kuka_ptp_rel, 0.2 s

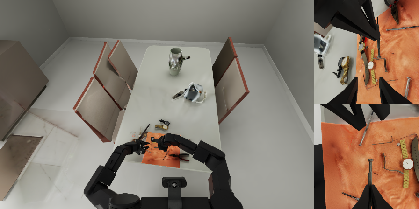R joints -54 13 71 -78 -55 21 68, 443 64 87, 6 38 -92, 98 -18 -1, 4. L joints 27 -39 -33 89 -27 -46 26, 456 152 101, 35 -82 -45, -69 10 -71, 29. Camera -53 43 1200, 64 3 -77, 1 -100 -3

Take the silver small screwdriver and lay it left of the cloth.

R: PTP_REL {A1 -0.86, A2 -0.82, A3 0.52, A4 1.68, A5 -0.50, A6 3.06, A7 -0.44}
R: GRIP(0.0)
L: PTP_REL {A1 -0.04, A2 0.30, A3 -0.01, A4 0.21, A5 0.09, A6 -0.14, A7 -0.50}
L: GRIP(29.7)
